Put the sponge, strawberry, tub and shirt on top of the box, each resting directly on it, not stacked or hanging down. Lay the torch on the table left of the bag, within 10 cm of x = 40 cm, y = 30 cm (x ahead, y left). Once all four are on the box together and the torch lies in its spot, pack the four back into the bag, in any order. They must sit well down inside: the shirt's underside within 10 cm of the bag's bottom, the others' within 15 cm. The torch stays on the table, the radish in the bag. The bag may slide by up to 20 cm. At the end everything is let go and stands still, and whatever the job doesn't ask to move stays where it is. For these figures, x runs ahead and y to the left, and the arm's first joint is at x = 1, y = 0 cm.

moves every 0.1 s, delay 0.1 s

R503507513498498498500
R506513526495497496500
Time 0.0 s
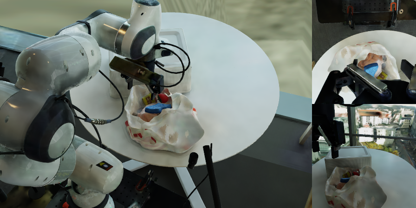C551 R491724438494599490414500552085e439628344

R509517534493495495500
R511520542491495494500
R513522547490495493500
R514521547491496494500
R514521549491496494500
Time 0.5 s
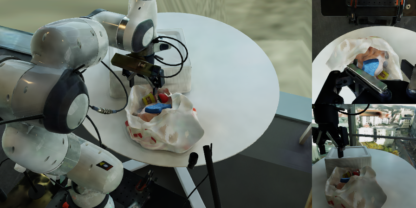C551 R493730448501599483412509546085e445625356

R515521550491495493500
R514519547492496493500
R514522547491495493500
R514524547491495493500
R514524544491495493500
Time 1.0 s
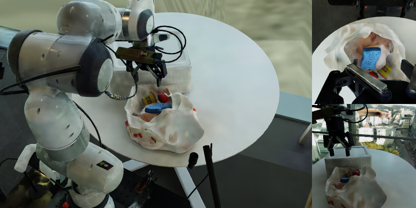C551 R497738462509596474410519538085e454625376

R514531533492497494500
R513536521494499496500
R513536512495500497500
R510526508498500497500
R510521504
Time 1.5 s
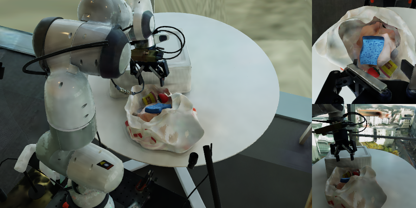C551 R501751470515593466409526532085e462629392

R510516501
R510515499
R509514496
R508514495
R507513494
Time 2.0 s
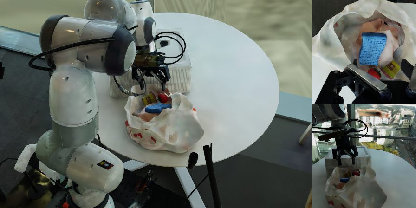C551 R502757471515593466409527532085e464631396

R507511494
R507511494
R507510494
R507509495
R506506496
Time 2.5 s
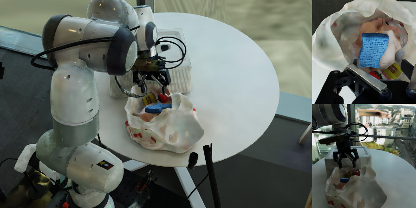C551 R503761470515593466409527532085e465632397

R506504497
R505502497
R505501498
R505501497
R505501497
R504501497
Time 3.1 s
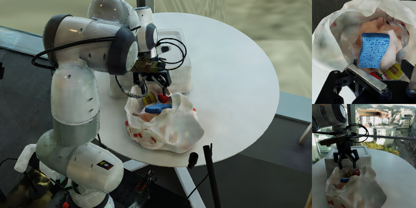C551 R503762469516593466409527532085e465632397

R503500498
R501499499
hold
hold
hold
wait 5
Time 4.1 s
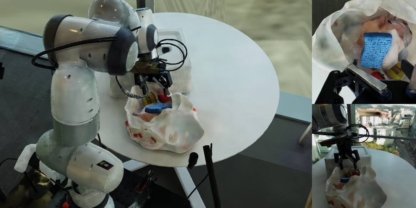C551 R504762469517593467410528533085e465632397

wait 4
R502511496
R503519492
R505524490
R505521492
R506520495
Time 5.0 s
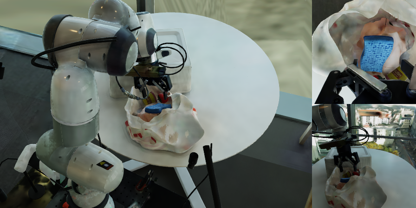C551 R504766466517593467410528532085e465632397

R506519497
R506519498
R505518498
R505517499
R505516499
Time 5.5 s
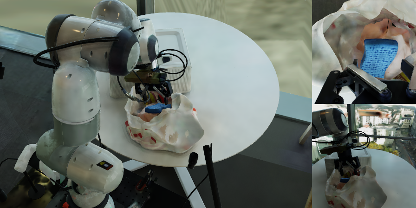C551 R505770464517593467410528532085e466632398

R506516499499502501500
R506515499
R505513501
R504510502
R504508503
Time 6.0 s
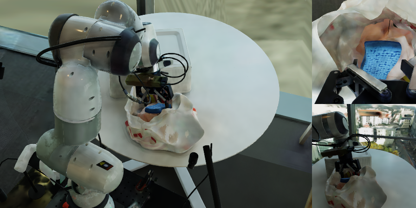C551 R506773462516593466410528533085e467633399

R504507504
R504506504500501500460
R504506504500501500460
R504506503500500500460
R504505503500500500460
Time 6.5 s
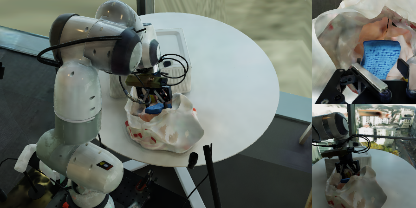C551 R506774462516593466410528533069e468633400

R503503503500500500460
R502502503500500500460
R501501502500500500460
R501501501500500500460
hold
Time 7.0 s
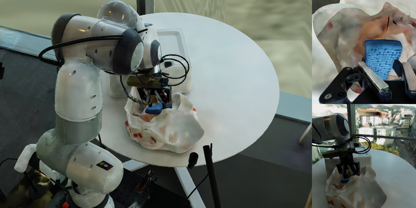C551 R507775463516593466410528533055e468634400

hold
hold
hold
hold
hold
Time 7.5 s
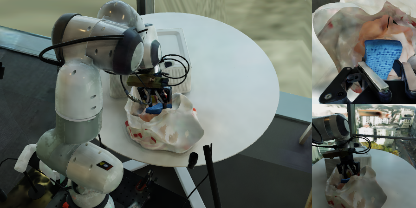C551 R507775463516593466410528533055e468634401

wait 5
R496477508
R492455515
R487435523
R479421528
R478436519
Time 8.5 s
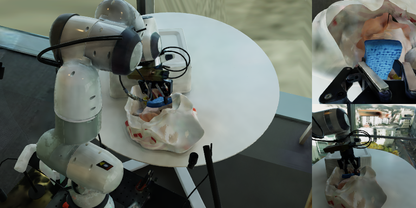C551 R508767468518593467411529534055e467633399

R473446525503495504490
R469457532507492506490
R467469537509490507490
R466477541511489507490
R467484542512488507490
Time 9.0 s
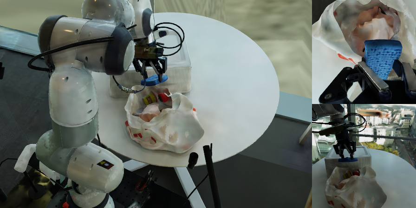C551 R501751482518595475409526532055e463631396

R474489529509490506490
R475491529509490506490
R474493533510489506490
R470494540512488507490
R473495532509490506490
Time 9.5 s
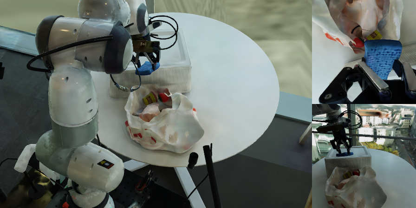C551 R495748496516598491405518524055e462631396

R473496534509490506490
R472496538510489506490
R470496544512488506490
R474496535509490506490
R474497536509490506490
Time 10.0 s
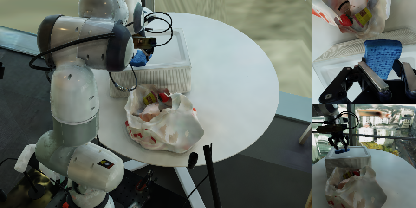C551 R488748509513599506402512516055e462632399

R473496539510489506490
R471496544512488506490
R474496535510490505490
R474496536510490505490
R473496539511489505490
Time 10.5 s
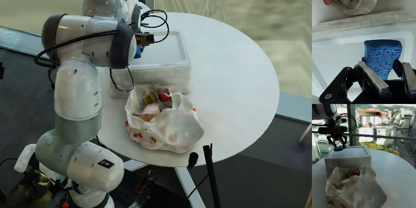C551 R482748523508598521400506507055e464635403

R471495544512488505490
R476496536509490505490
R478504534508491505490
R480510532508491504490
R481514531507492504490
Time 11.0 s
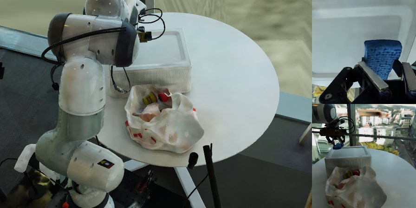C551 R476749536502594534400503497055e466638409

R484511523505494503490
R488512517503495503490
R491510512502496502490
R491509509501497502490
R492508508501497501490
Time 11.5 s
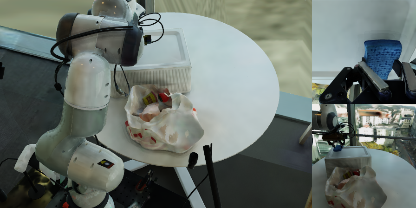C551 R474756542498593538400501493055e468643415

R492506507501497501490
R492505506501497500490
R492504506501497500490
R492504505501497500490
R493504505501497500490
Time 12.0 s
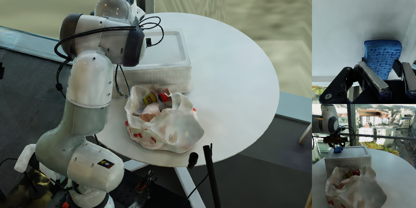C551 R473760543497592538400499493055e469645417

R494502505500497499490
R494500504500497499490
R494499504500497499490
R494499503500497499490
R495499502500497499521
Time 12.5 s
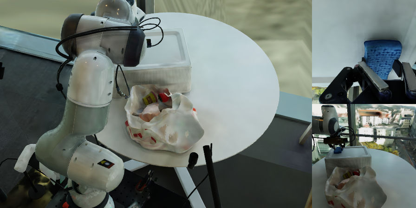C551 R473761544497592539400499493055e469646418

R495499502500497499521
R495499501500498499521
R497499501500498499516
R499497500500499500507
R501497500
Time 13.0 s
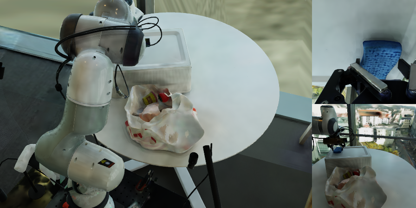C551 R471761545497592539400500491076e469647419

R502498499
R501498498
R500499498
R500499498
R500499498
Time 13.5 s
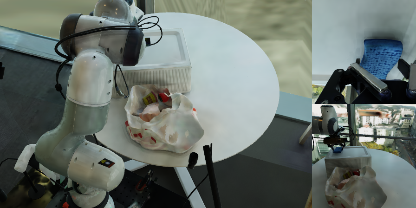C551 R471761545496592539400500491076e469647419

R500499498
R500499498
R500499498
R500499498
R500499498
R499499498
R499499498
R498499498
R499498499
R499498499
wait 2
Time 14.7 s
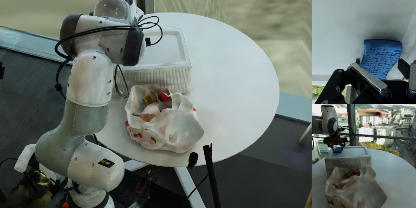C551 R471761545496592539400500491076e469646418

hold
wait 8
R501480489
R503459479
R507454469498506500500
R511457461495512500500
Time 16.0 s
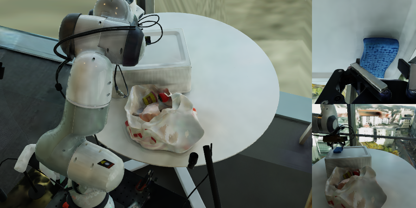C551 R472756543496592539400499491076e468644415

R514472456493518500500
R515486456492523501500
R518496457491526501500
R519500458491527501500
R519500460491528500495
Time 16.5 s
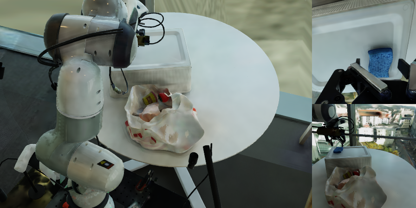C551 R477747528501596530401497513076e464635404

R520498461491528499495
R520497462491528499494
R520496463491527499500
R520496463492527499500
R520496463492527498500
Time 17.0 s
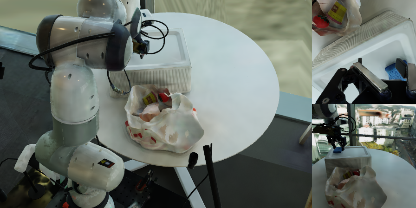C551 R483748513505599515410498544069e462632398

R520496463492527498500
R520496464491527498500
R520497465491527498500
R520497466491527498500
R519501469492527498495
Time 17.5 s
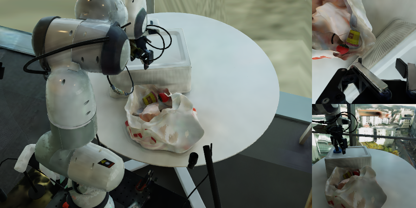C551 R489748499506600500429504570069e461630394

R518505471492527498495
R516517475494522498500
R515527479496516498500
R513531484498511498500
R511533492499507498500
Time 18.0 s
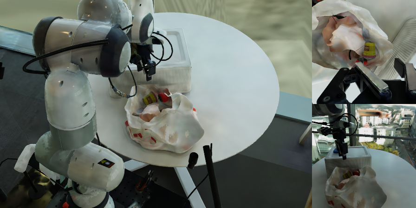C551 R493753486503599489449511585063e461629393

R510532500501505497500
R509529505502503497500
R509526508502503497500
R509521509502502496500
R510518509502502496500
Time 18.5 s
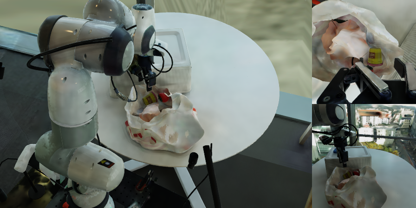C551 R494762483502599487451512586063e463631395

R510515509502502496500
R510514509502502496500
R510514509502502496500
R510514509502502496500
R510512509502502496500
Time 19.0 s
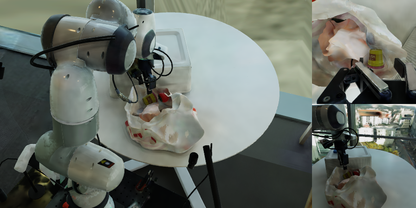C551 R494766482502599487451512587063e464632398

R509509509502502496500
R509507509502502496500
R509505509502502497500
R509504509502502497500
R509504509502502497500
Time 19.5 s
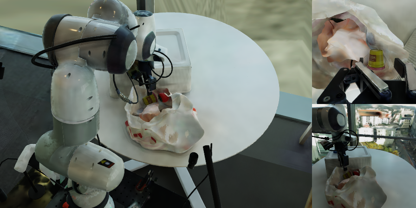C551 R494768482502599487452512587063e465632399

R508504508502501497500
R505504507
R502502505
R500500504
R499499503
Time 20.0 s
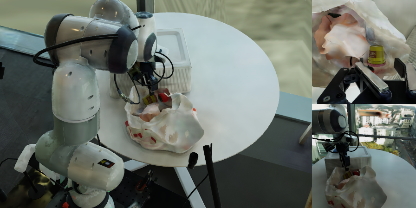C551 R496770484505599489453512588063e465633400

R499498503
R500498502
R500499500
hold
hold
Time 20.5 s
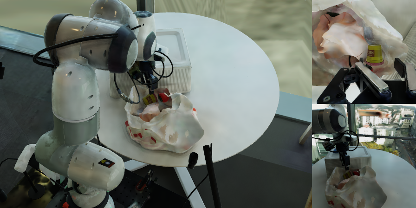C551 R496769485505599489453512588063e465633400

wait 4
R501511498
R502521497
R503528497
R503524499
R502522501501499500500
R502518502
R502515503
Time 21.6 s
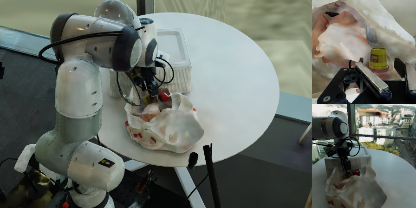C551 R497777483504599487453514587063e467636404

R502513503
R503512503
R503511503
R502511503
R502511503
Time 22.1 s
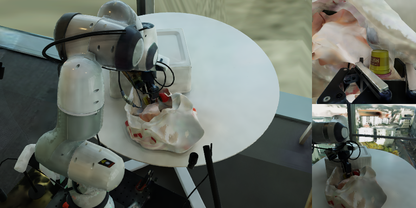C551 R497781483504599487452514587063e468637407

R502509503502499499500
R501506503
R501503504
R501501504
R501501504
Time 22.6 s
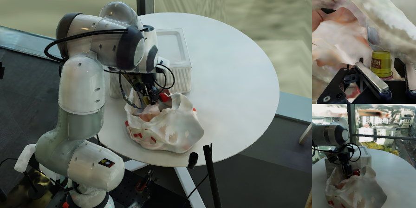C551 R498784482505599487451514586063e469638408

R501501504503500500460
R500501502502500500460
R500501500501500500460
R499501499501500500460
R499501498500500500460
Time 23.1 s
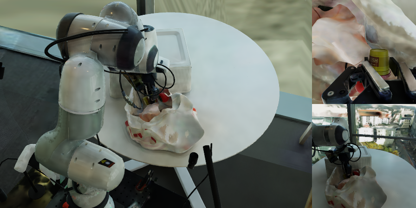C551 R498784484505599489451513586044e469639408

R499501498500500500460
R499500498500500500460
R499500498
R499500498
R499500498
R499500498
R499500498
R499500498
R499500498
R499500498
R499499498
R499499498
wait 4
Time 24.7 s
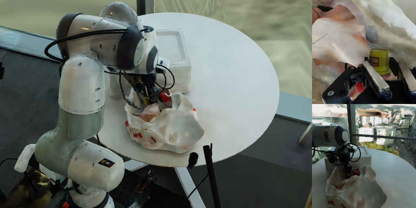C551 R498784483505599489451512587044e469638408

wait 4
R499477503
R498455505
R497434507
R496419509
R489416517
